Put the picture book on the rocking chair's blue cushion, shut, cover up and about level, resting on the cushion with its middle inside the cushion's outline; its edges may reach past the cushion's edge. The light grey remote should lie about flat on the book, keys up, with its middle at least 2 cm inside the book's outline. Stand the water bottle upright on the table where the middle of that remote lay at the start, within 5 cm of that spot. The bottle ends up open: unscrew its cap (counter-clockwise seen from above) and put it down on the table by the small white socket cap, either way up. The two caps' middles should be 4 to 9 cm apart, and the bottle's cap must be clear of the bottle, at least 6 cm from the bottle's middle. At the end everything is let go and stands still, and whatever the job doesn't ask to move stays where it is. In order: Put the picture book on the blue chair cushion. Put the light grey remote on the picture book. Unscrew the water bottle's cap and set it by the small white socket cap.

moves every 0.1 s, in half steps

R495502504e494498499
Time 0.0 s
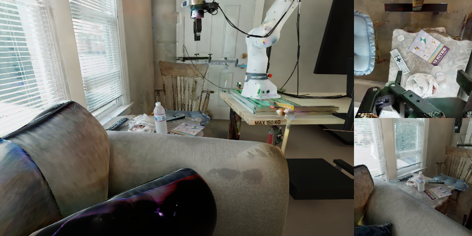C520 R532490529504600503503503400088e647405533

R484510512506506501500e482494497
R466524525511510501500e459488494
R443540543518518501500e432480488
R419558559527524502500e401476485
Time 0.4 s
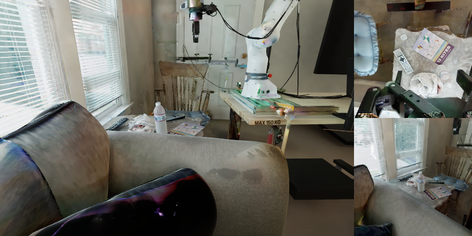C520 R529493532504600507498507400088e643404533

R398578571531528501500e369474484
R382594577534528504500e342476485
R371614575534528504500e318486490
R364636573532528505500e301498498
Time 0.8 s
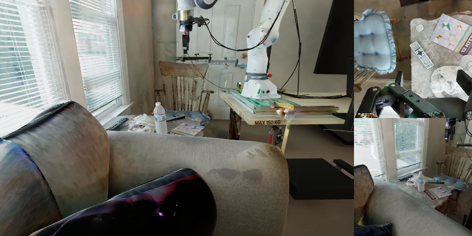C520 R515507543504598522484522404088e625401532

R365658565528526506500e286516507
R366682553522524508500e280536520
R375702539516522510500e279556531
R389720522509520511500e285578542
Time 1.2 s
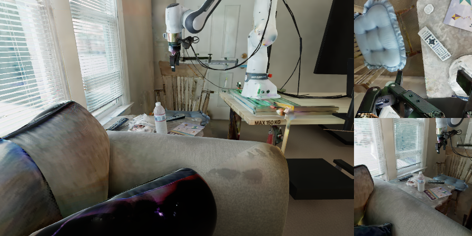C520 R500533550504595532473532409088e597405534

R406734501499518511500e295598554
R425742480489518512500e309614563
R445744460482518512500e329628568
R465736443476518512500e350638572
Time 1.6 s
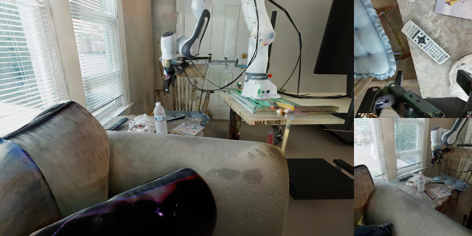C520 R493567548502596528464527411088e571419541

R483722427470520511500e371642572
R497702416466520509500e394642569
R505678414465520507500e416634565
R509650416467520506500e434624558
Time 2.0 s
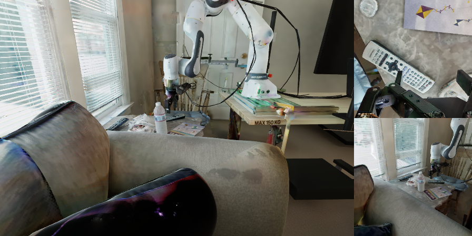C520 R496597536502599513455513411088e556437549

R510620423471518505500e450608550
R506588437475516504500e467586542
R498556456483512504500e480560529
R490528475489508506500e491536520
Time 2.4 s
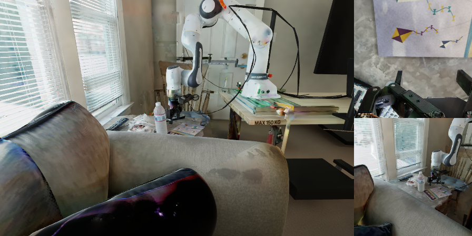C520 R500610527503600502450503414088e550449554

R484510487494504505500
R485500494497502505500
R485496497
R489498499
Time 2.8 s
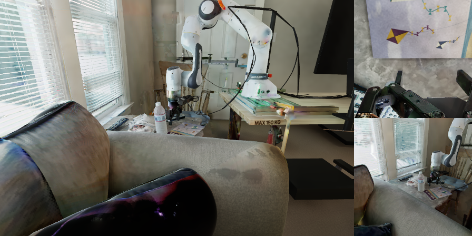C520 R499612526502600501449501414088e550451555

R490498497
R493500498
R494500499
hold
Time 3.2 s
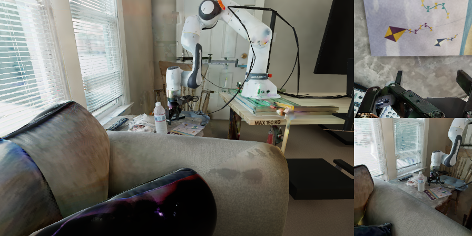C520 R498611526500600500448500414088e550451556

hold
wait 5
R506510498
R509526495
R511536494
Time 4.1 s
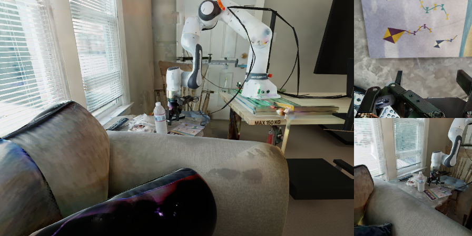C520 R498613525500600499448499414088e549452556

R510542497502498499500
R506540501
R500536503
R497530502
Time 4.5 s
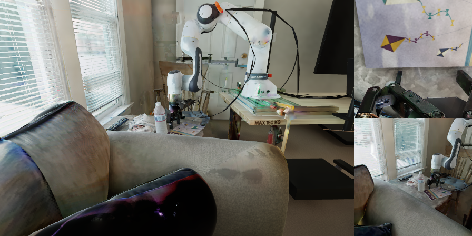C520 R500618524501600498449499414088e548456556

R497524502
R500520503
R503516500
R510512497
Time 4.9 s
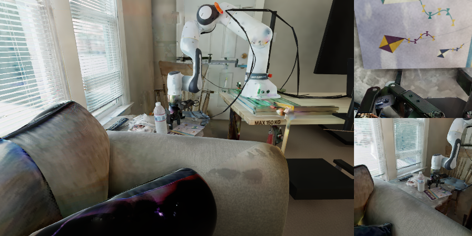C520 R500619524501600499448500414088e547457556

R519508492501500502500
R534504485501502502500
R551500477500504500500
R566498470502506499500
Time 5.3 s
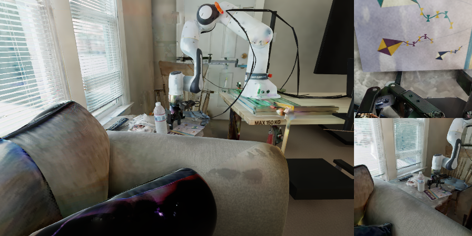C520 R501618523498600499448498415088e547456554

R576494470502508496500
R589490467502508496500e498464437
R601490463503510495500e497462423
R607496463503510495500e495466414
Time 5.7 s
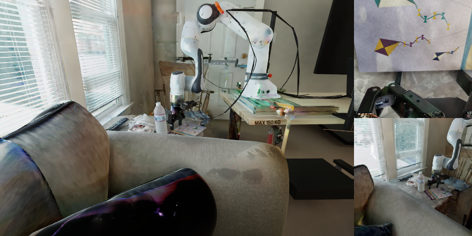C520 R503618520497600497445496417088e547455552

R614498460505508493500e494466403
R600502468507506492500
R571500487507504492500
R559500497505502493500
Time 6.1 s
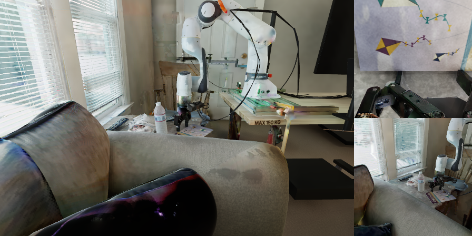C520 R512618514498600498442497419088e546453542

R555500502505502493500
R555500502503502495500
R554498500506502495500
R554496500506502495500
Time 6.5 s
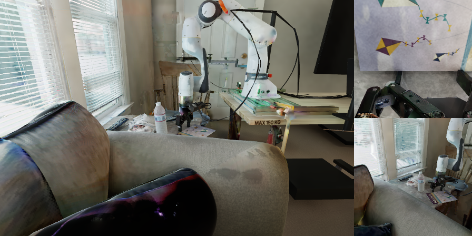C520 R515618513498600497441497420088e546452540

R550496501506500495500
R544496503506500495500
R536496507505500496500
R532494508505498496500
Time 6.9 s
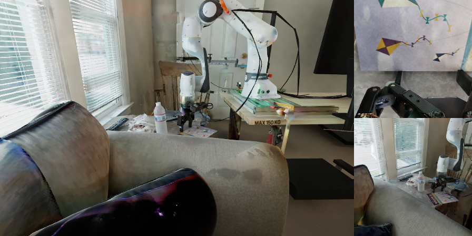C520 R517618512498600498440497420088e546452537

R530494509505498496500
R500500500500500500500
hold
hold
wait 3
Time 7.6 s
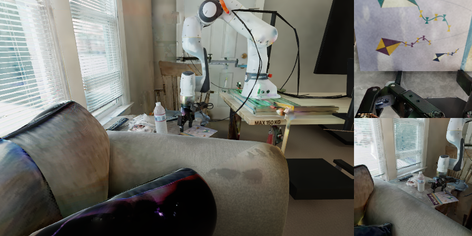C520 R517618512498600497440497420088e546452537

hold
hold
hold
hold
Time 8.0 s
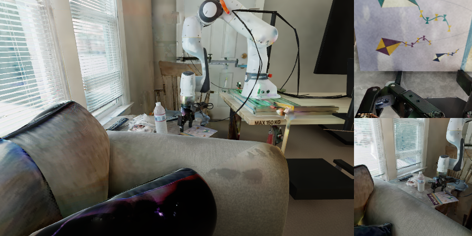C520 R517618512498600498440497420088e545452536

hold
hold
hold
hold
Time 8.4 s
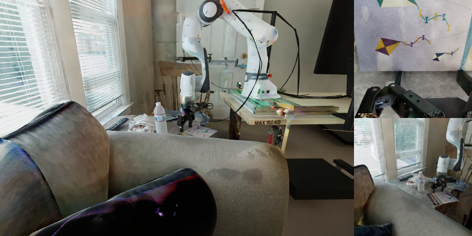C520 R517618512498600498439497420088e545452536

hold
R501480502
R500462503
R507426497506492498500
R518392491513488497500
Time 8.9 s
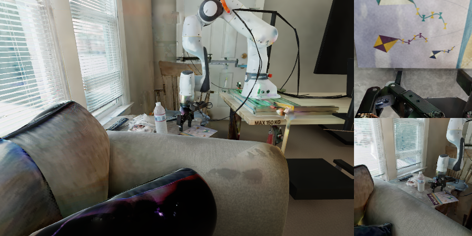C520 R516615511498600498441497419088e547449535

R545396479531472493494
R567408469547458491494
R587434458558448489491
R594454451564444490500
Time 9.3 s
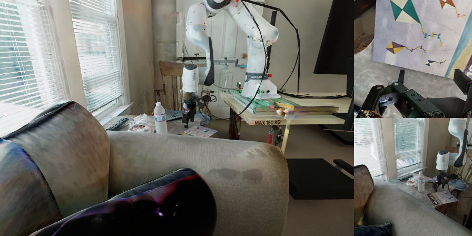C520 R524606505501599517458516411079e552439529

R591466448565442492492
R584470451565440492500
R576472454564440490492
R570474457564440490500
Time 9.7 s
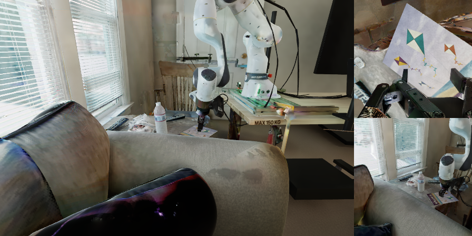C520 R536604497497590544484543411072e556437511

R563482454559444491493
R555490451558446492500
R543506455549454494495
R532518459543462493500
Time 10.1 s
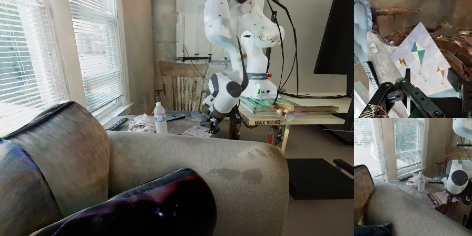C520 R549602489484573566512568428063e561443493

R513532474527476496500
R497542487516488498500
R486530496510496500500
R479516499
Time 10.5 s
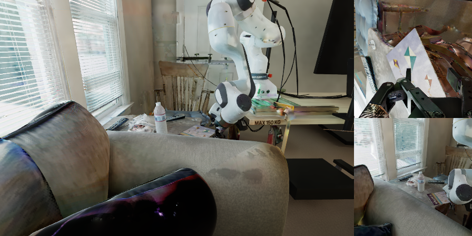C520 R552608487481568571519574435062e561451486

R476502499
R479496496
R479492496
R482490497
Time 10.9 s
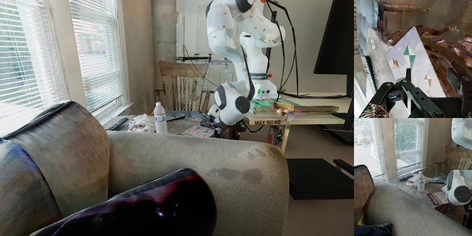C520 R551608487481567572519575436062e561453485

R485492497
R490494497
R495498497
hold
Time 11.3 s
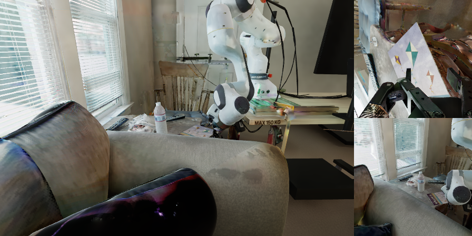C520 R550608487480566573519575437062e561453485

hold
hold
hold
hold
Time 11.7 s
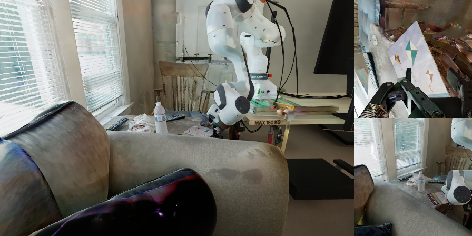C520 R549607486479566572519575437062e561453485

hold
hold
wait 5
R499508506
R499516511498500501500
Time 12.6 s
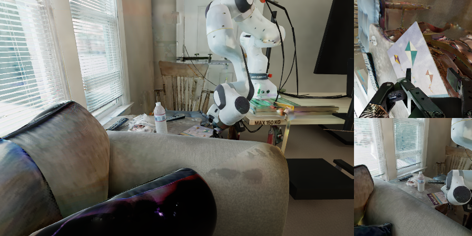C520 R549608487479566572519575437062e560453486

R497530518
R494542525496502501500
R491546530
R488548530
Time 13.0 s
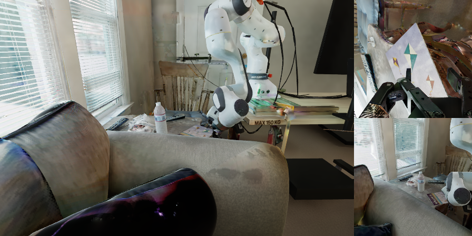C520 R549612491479566572519575437062e559456486

R489542524
R489536519
R492526509
R493520503
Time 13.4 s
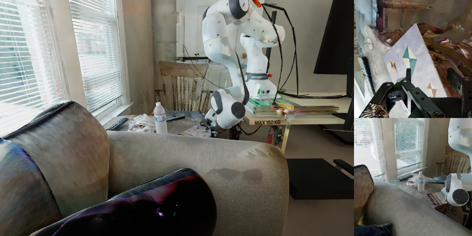C520 R548615494479566572519575437062e557459487

R494514499
R495512497
R495510497496500501472
R495510497496500501472
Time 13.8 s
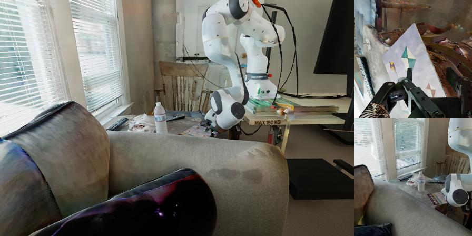C520 R548616494479566572519575436055e557459487

R494508499496500501475
R497506500498500501484
R499502498498500501494
hold
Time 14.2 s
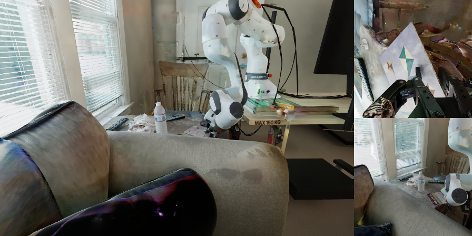C520 R548617494480568571519574435034e557459487

hold
hold
hold
hold
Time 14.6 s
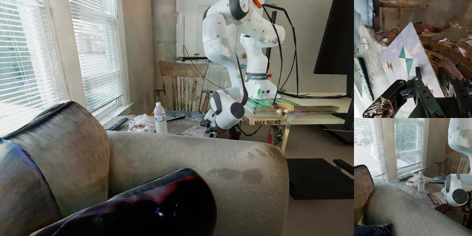C520 R548617494479567571519574435034e557459486

hold
hold
R500484500503500500489
R500470500506500501489
R498440501510500503480
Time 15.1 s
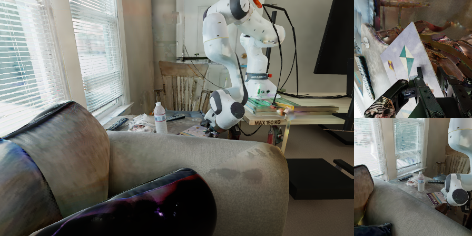C520 R547616493478567571518575436029e558458486

R502416506515502503482
R505394516520502502475
R508382527521502501478
R510376538520502499480
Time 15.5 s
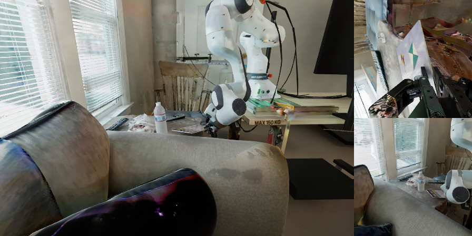C520 R545605494475560576515580441015e561452486

R511376545519502498484
R512370541515502496488
R516364533509502495491
R516376539505502493494
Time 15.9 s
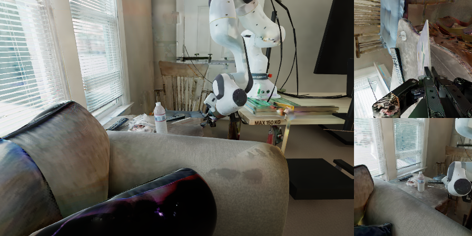C520 R543591498474556579514583446005e565441489

R511384552505502493495
R507406563506502495495
R507428563506504495495
R510450548505504493495
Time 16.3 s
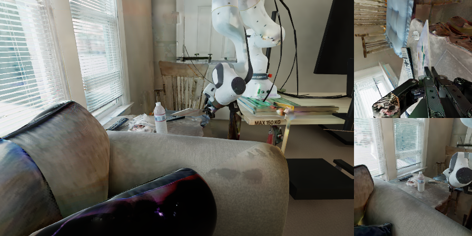C520 R542581503475555579513583446005e568432494

R512464531505502493495
R513472520502500493495
R514476514502500493495
R513478513503500495495
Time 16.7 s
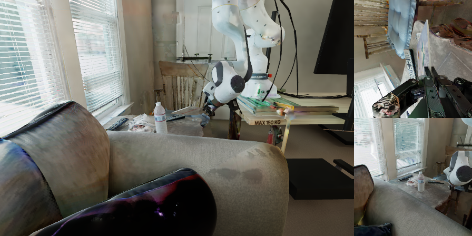C520 R543579505475555580514583447005e569431496

R512478511
R509480511
R506482508
R505486506
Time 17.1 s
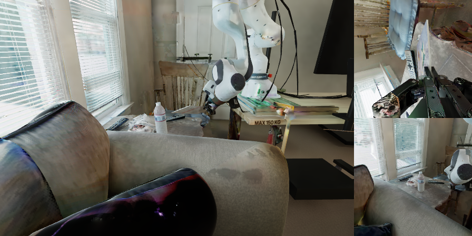C520 R544578506476555580515583447005e570429497

R502492503
R501496502
hold
hold
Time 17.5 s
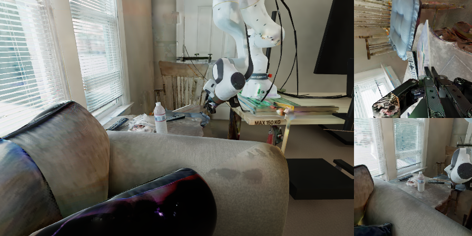C520 R544576507476555580515584447005e570428498

hold
R499504498
R499504498
R499504498
R499504498
R499504498
R499504498
R499504498
R499504498
R498504497
R498504497
R498502497
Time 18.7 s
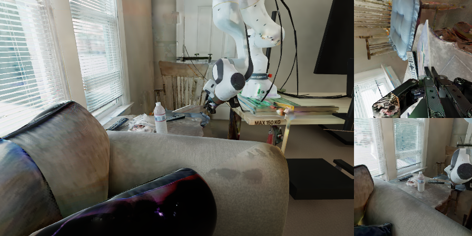C520 R544577507477555580515584448005e570429497

hold
hold
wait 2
R499500518498502501495
R499500537
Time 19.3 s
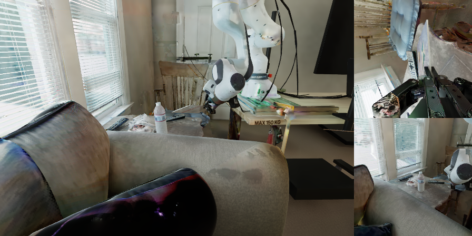C520 R544577507477554581515584448005e569429498

R494500582498506501495
R492500622497508500495
R487500656496508501495
R486500678493508501495
